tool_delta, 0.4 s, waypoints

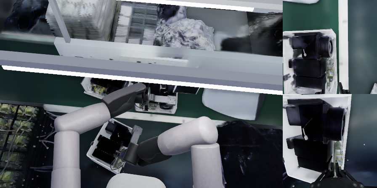R -78 1184 235, -27 96 12, 87 29 -40, 3. L 56 1152 509, 14 95 26, -7 27 -96, 37. Camera 1291, 2 90 44, 100 -2 0

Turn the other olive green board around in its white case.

R499502512500500500497 L500500500500500500501
